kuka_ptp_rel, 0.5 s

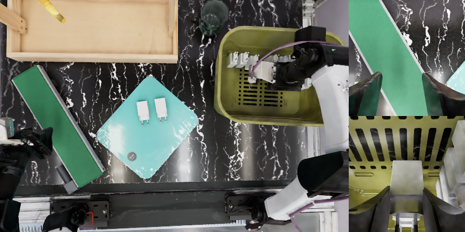R joints -6 131 111 -71 6 -92, 432 -406 69, -2 -9 -100, 100 -7 -1, 36. L joints 15 55 40 -21 12 9, 290 354 169, 81 0 -59, 0 -100 0, 51. Camera 313 0 741, 1 -4 -100, -2 -100 4

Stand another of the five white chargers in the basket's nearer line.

R: PTP_REL {A1 0.11, A2 0.13, A3 -0.71, A4 0.81, A5 0.24, A6 0.13}
R: GRIP(51.3)
L: GRIP(50.7)
